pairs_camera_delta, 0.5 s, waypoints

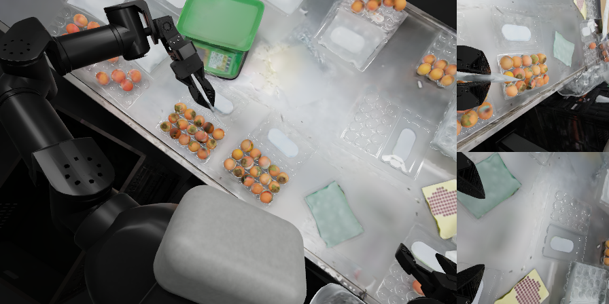R 511 258 728, 15 -39 91, 96 27 -4, 92. L -59 -149 844, 45 74 49, -82 57 -10, 8. Camera 1002, 0 -19 -98

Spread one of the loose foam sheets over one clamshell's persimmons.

L: position x=-56 y=+47 z=+19 rotation rx=-0.3 ry=-0.1 rz=+0.6 grip=-8
